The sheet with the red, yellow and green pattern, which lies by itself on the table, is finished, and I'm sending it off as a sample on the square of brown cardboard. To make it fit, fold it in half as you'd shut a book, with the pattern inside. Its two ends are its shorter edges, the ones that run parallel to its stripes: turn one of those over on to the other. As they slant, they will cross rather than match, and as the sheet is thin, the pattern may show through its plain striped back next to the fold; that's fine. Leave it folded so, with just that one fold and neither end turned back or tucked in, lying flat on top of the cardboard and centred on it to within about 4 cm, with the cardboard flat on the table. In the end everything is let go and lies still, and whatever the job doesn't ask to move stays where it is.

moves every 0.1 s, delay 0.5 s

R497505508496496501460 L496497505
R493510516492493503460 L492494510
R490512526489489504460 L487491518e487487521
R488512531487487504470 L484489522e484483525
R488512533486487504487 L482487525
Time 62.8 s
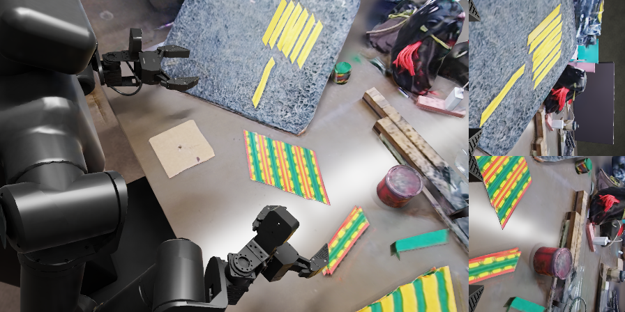C559 R539682317560557557569500427108e425669263 L474684441592526529530501405108e334658394

R488511534486487504495 L482485525
R488510535489485502500 L481485527
R493505522493491502500 L488492516e492488511
R492507520491493504500e563462481 L488492516e491487512
R494506514491496503500e566456479 L492495511
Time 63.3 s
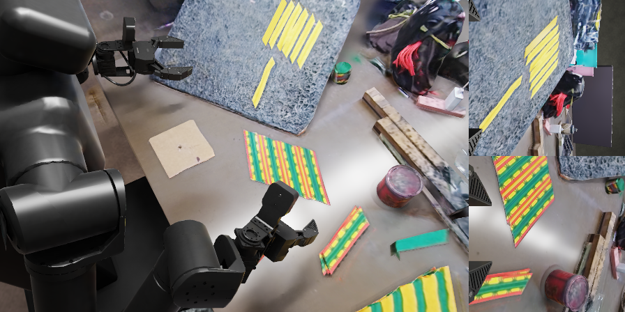C559 R534688326547571553579494439063e440667256 L469680449592526529530500405108e330654399

R492503519487493504500e587445489 L488493517
R488501526484489505500e599440506 L485489521
R488499521485491505500e585445508 L488492518
R488499523483489505500e584447526 L489493516
R489501525481488505500e581449542 L486492518
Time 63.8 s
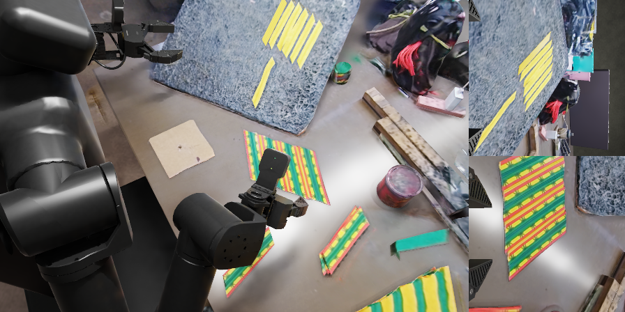C559 R530694339535579550588491454061e461663254 L463674459592526529530501405108e326648403

R496500519485491503500e559460537 L489494516
R498500522486491502500e546468543 L492496512
R494503528487490502500 L492496510e496492506
R493503524491492502500 L493497509e496493505
R493502524492492502500 L497500504
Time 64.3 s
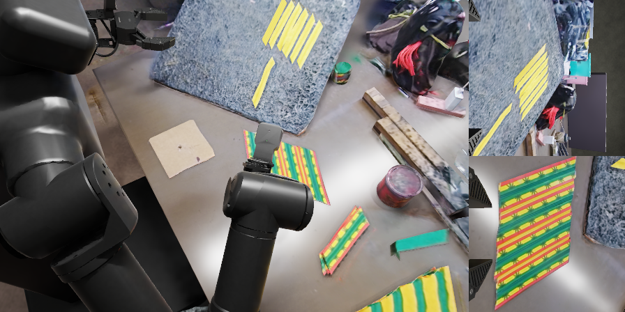C559 R524697351522588541594491468061e486649257 L457669467592526529529500404108e324645405

R490504528489491503500e522470549
R491502525491492502500
R495500521492493501500
R492502521492493502500
R493501522493493501500
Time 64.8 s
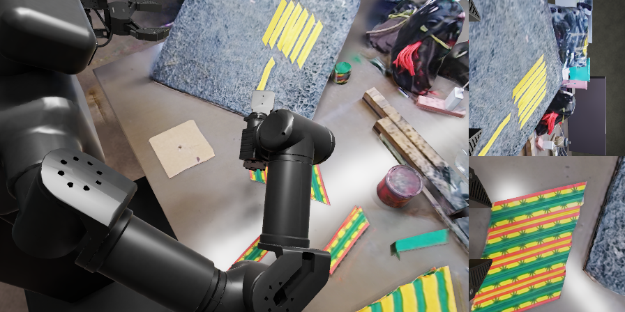C559 R520698362512596524599492485061e507636278 L453667473592526529530501405108e323643406

R496501516494495501500
R498500512495496501500
R498500510496496500500
R498500509497497500500
R498501507497498500500
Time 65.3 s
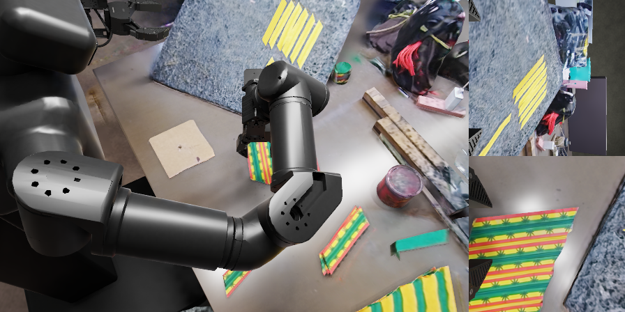C559 R514700374503599511600497500061e514624299 L453667473592526529530501405108e323643407

R500501506497498500500e500483512
R499501505498498500500e500481511
R502499505498498499500
R500500504498498500500
R499500503
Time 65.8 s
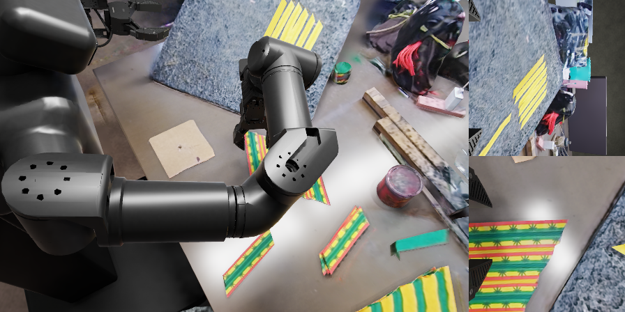C559 R512700380500600504600499507061e514618310 L453667473592526529530501405108e323643407

Re500491504
Re500491502
R503500499
hold
hold
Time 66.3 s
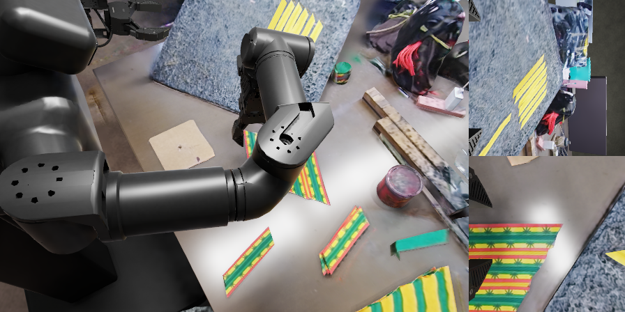C559 R511700383499600501599501510061e514612316 L453667473592526529530501405108e323643407

hold
hold
R496509503
R493518506
R491526505499500500500
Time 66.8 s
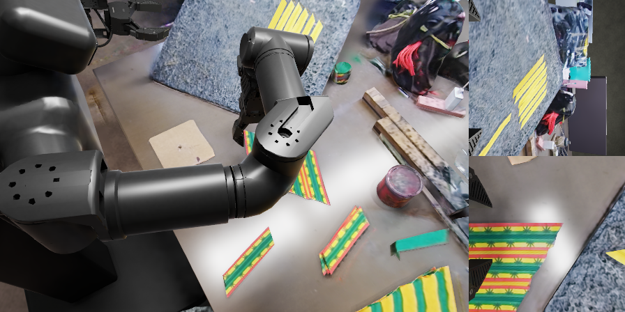C559 R511700383499600500600501510061e514610316 L453667473592526529530501405108e323643407

R493526504e496500511
R494522503e497495510
R501516499
R501514500
R499512500
R498510500499500500500e498497506
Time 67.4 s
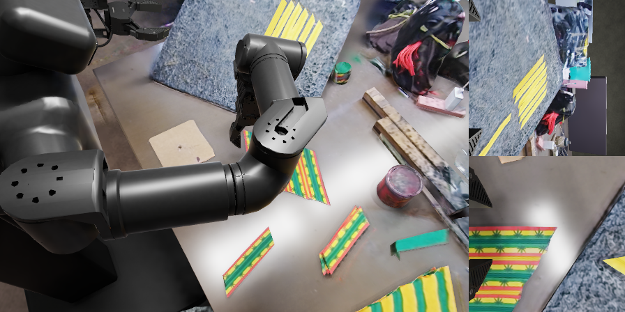C559 R508707386499600501599501510061e513613319 L453667473592526529530501405108e323643407

R499509500e499494506
R502507499
R502504499
R501504500
R500506500
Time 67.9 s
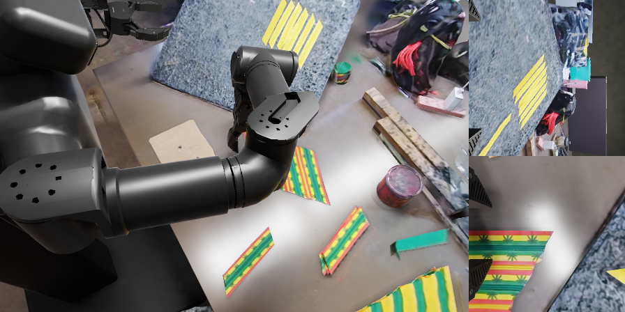C559 R507715387500600500599500510061e512613321 L453667473592526529530501405108e323643407

R500506499
R500503499500500500460
R501501500500500500460
R501501500500500500460
R500501499500500500466
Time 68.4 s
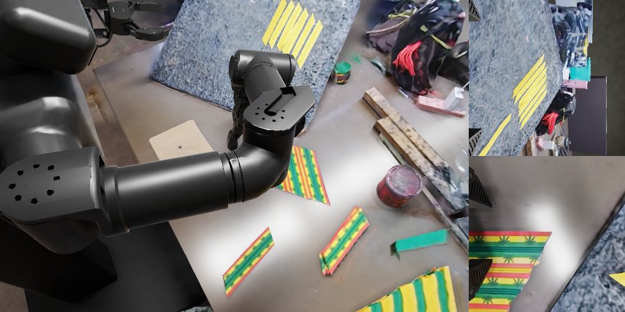C559 R507718387500600500599500510061e511613323 L453667473592526529530501405108e323643407

R500501499500500500478
R500501499500500500490
R500500500500500500492
R500500500500500500492
R500500500500500500492
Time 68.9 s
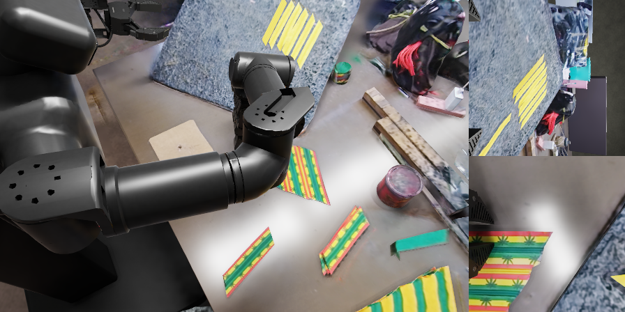C559 R507719387500600500599500510016e511613323 L453667473592526529530501405108e323643407

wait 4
R500494499503500502492
R500488499507500503492
R503474500512502506492
R503464501515503508492
R503460500516504508492
R497462499515505510492
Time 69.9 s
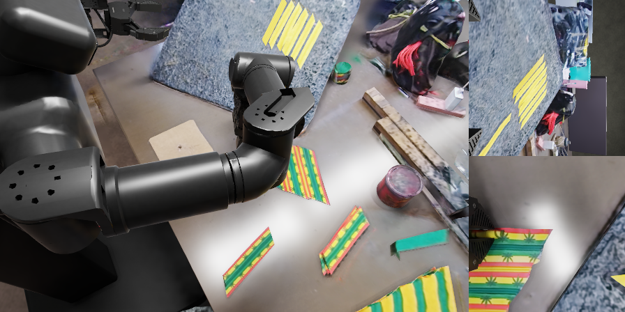C559 R507719387499600500599501511009e511613321 L453667473592526529530501405108e323643407

R480464502513507510492
R466464505512508510492
R459476508508504508492e498513481
R465487508504503505492e498515494
R462491510504503505492
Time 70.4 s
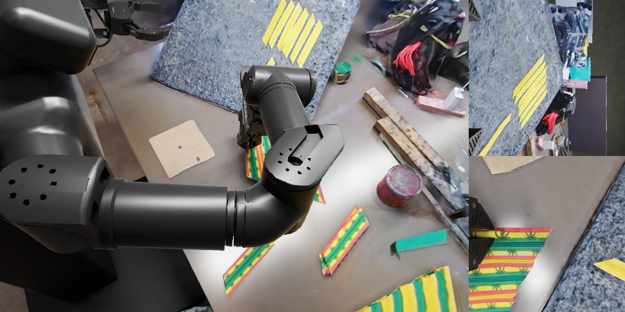C559 R506705386487597522599512507009e516610301 L453667473592526529530501405108e323643407

R478494507503501503492
R479496507501502502492
R474496513501506502492
R462497515501506503492
R476500508501503502492
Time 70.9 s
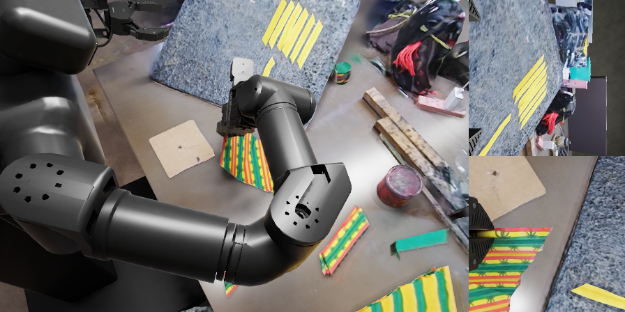C559 R490694389478590538597524499009e516613289 L453667473592526529530501405108e323643407

R476500508501503501492
R474499514501507501492
R462499515500507503492
R476500509500504502492e495516512
R476499510501505501492e494519513
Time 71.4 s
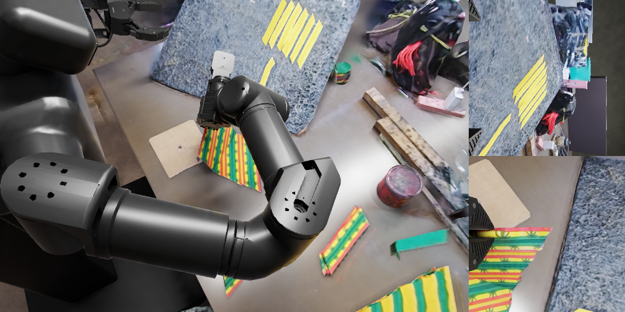C559 R477692394478588542596528492009e516617292 L453667473592526529530501405108e323643407

R474497518501509501492
R462497520501508503492
R476499512501505501492
R477501511501505501492
R476500519501509501492
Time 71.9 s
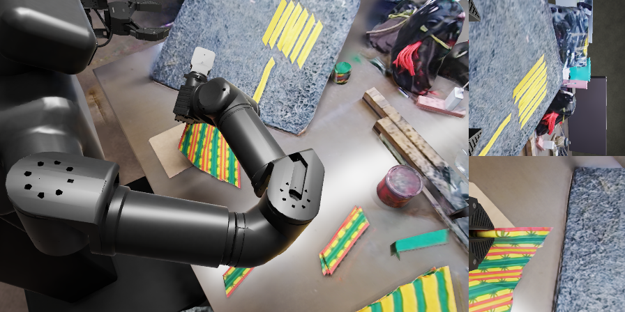C559 R466692399480587544594530483009e514623298 L453667473592526529530501405108e323643407

R466500522501510502492
R477500513501506502492e485521518
R480503513500505502492e483520516
R484502519501509501492
R479501519501508501492
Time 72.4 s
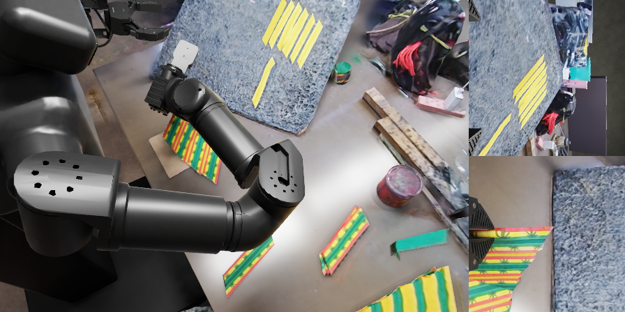C559 R457691407488586549590530469009e511631307 L453667473592526529530501405108e323643407

R483503514500506501492
R488502511501505501492
R491502509501504501492
R493503507500503500492e494500511
R494502507500503500492e496497511
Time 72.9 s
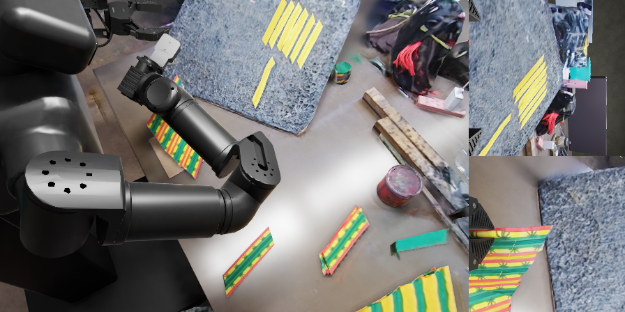C559 R445692417494585552583533455009e502642319 L453667473592526529530501405108e323643407

R496501507500503500492
R497501507500503500492
R497501506
R496501506500502500492
R498501505
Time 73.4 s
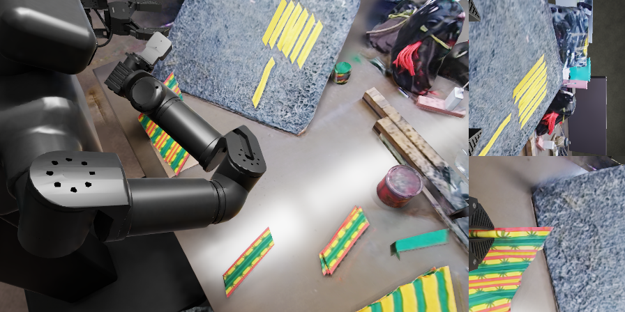C559 R440693422497585553579534449009e496645325 L453667473592526529530501405108e323643407

R498500502
Re501496503
Re501496503
hold
hold
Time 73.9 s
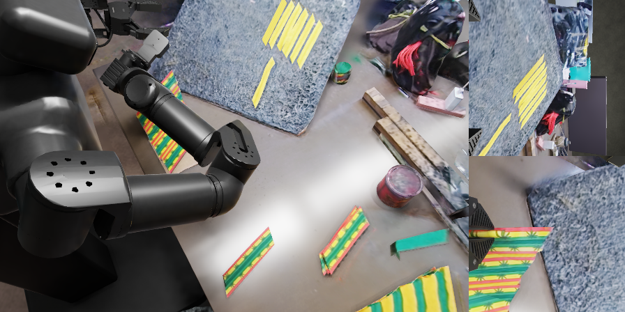C559 R438694425499585553576534446009e494646329 L453667473592526529530501405108e323643407

hold
hold
hold
hold
hold
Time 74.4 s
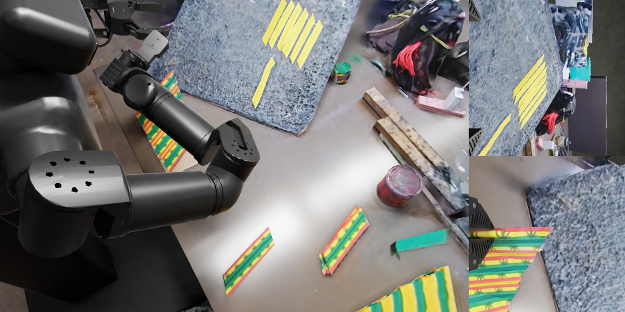C559 R438694425500585553576534445009e494645329 L453667473592526529530501405108e323643407

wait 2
R502497496504502501492
R504494492508504502492
R509496482511505505492
R511496476513505507492
R514499472513505508492
R513501472513505508492
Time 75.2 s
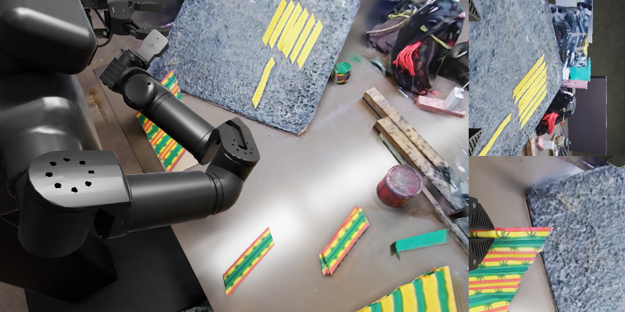C559 R438693426500584554576535445009e494646328 L453667473592526529530501405108e323643407

R515505471512505509492
R513508471512505510492
R515511471512506509492e487507432
R514514470511505510492e483504435
R515516470511505511492
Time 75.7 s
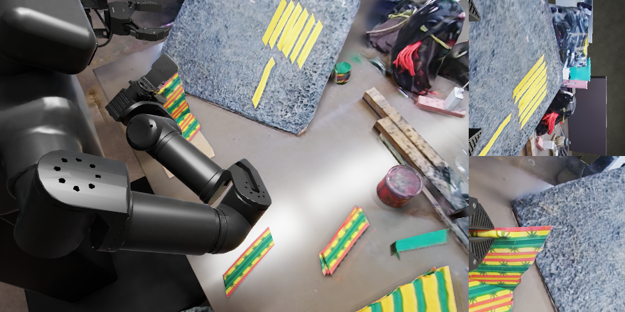C559 R443688418498568573567555451009e497651307 L453667473592526529530501405108e323643407

R517517472511506510492
R515523472510505510492
R514525472510504511492
R514527474508504509492
R511527478504503506492
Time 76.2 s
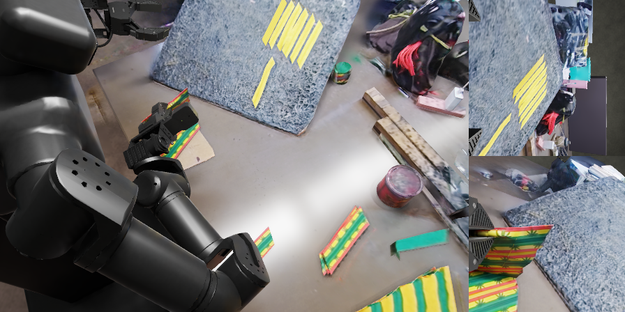C559 R448690407494548587554575462009e494654277 L453667473592526529530501405108e323643407

R508522482502502505492
R507516486502502504492
R505515489
R504514491499501501492
R504511492e494500493
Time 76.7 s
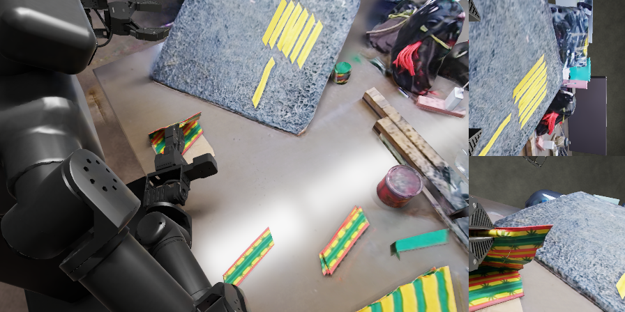C559 R456697394494524597535591479009e487651258 L453667473592526529530501405108e323643407

R503510493499501501492e494500494
R504508494
R504508494
R504508494500500501492
R504508495
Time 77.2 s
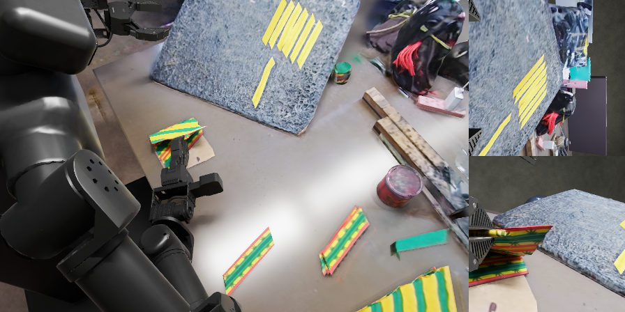C559 R459703389495521598530594482009e485650255 L453667473592526529530501405108e323643407

R503506496
R502503498
R501503498
R501502498
R501502499
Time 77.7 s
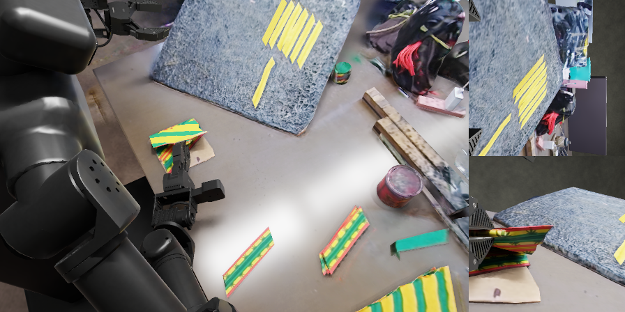C559 R460706387495520598528594482009e484650253 L453667473592526529530501405108e323643407

R501502499
R501502499
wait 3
R500500500500501500519
R500500500500501500519
R500500500500500500516
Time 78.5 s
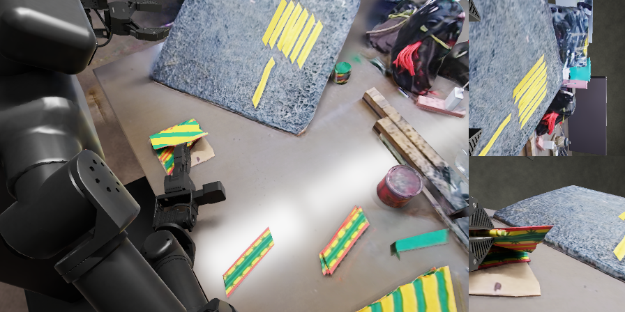C559 R460707386495520598528594482009e484650253 L453667473592526529530501405108e323643407

R500499501500500500507
hold
hold
hold
hold
R504499493
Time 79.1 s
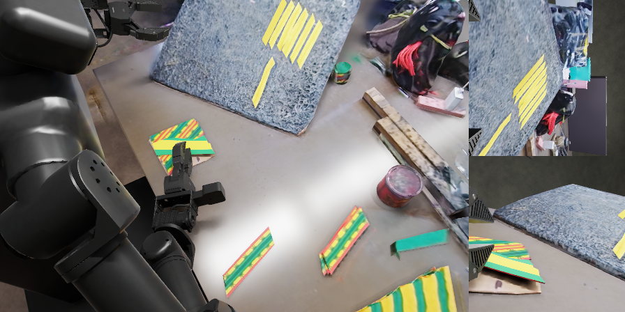C559 R460708386496521598528594481026e483650253 L453667473592526529530501405108e323643407

R508499485
R514500476492500496514
R516498472485500492514
R516487474484500490525
R513481476484500490518
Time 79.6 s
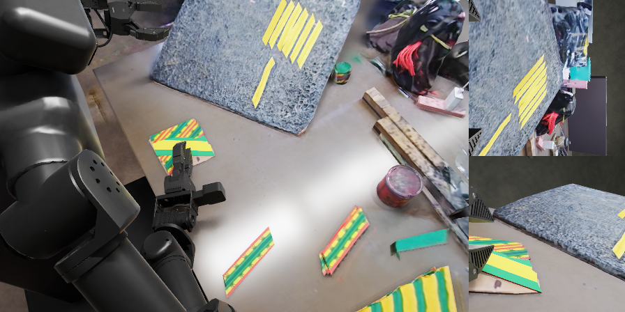C559 R460707386496521598528594481027e484649252 L453667473592526529530501405108e323643407

R511469481485499491526
R510460484485499491518
R510456491489500491525
R506458495492500493518
R502475498496500497512
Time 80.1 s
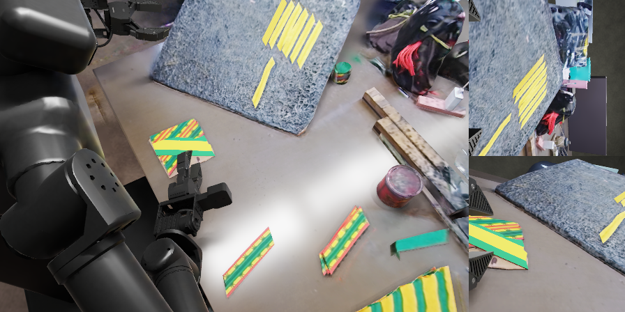C559 R467705374500541591538585462047e486637244 L453667473592526529530501405108e323643407

R501489501500499499505
hold
hold
hold
hold
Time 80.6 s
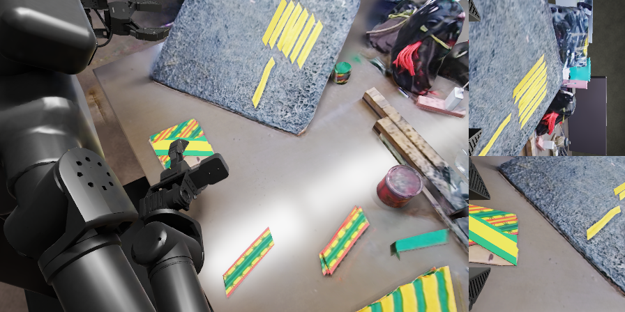C559 R471688367506560580548568445080e487623238 L453667473592526529530501405108e323643407

hold
hold
hold
hold
hold
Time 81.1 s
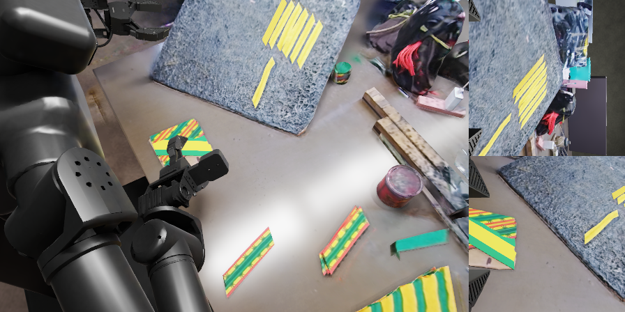C559 R471687367506560580548568445082e487621237 L453667473592526529530501405108e323643407

hold
hold
hold
hold
hold
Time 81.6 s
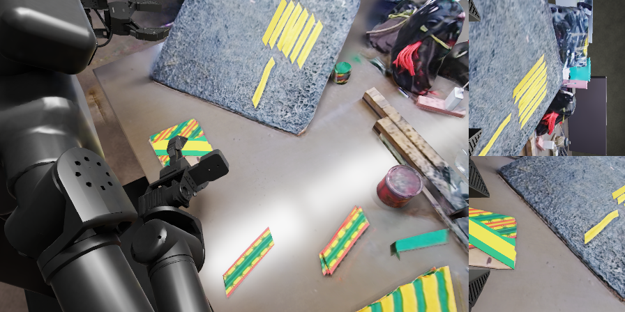C559 R471687367506560580548568445082e487621237 L453667473592526529530501405108e323643407

done
